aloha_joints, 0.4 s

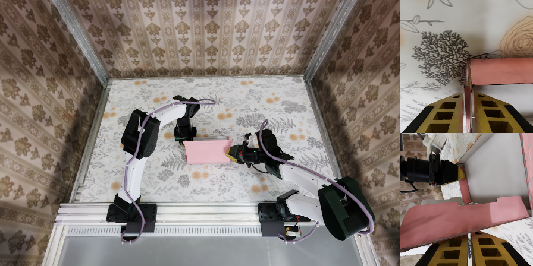R joints 25 65 20 7 -39 65, 217 -91 108, 29 83 -48, -19 -44 -88, 0. L joints -31 127 95 -69 9 -30, 307 90 22, -25 -4 -97, 0 -100 4, 5. Camera -169 0 946, 50 3 -86, 0 -100 -3
[-0.540, 2.212, 1.666, -1.208, 0.165, -0.522, 0.06, 0.429, 1.134, 0.348, 0.124, -0.688, 1.133, 0.00]

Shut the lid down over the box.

[-0.542, 2.190, 1.639, -1.217, 0.156, -0.533, 0.01, 0.433, 1.158, 0.322, 0.173, -0.679, 1.141, 0.00]
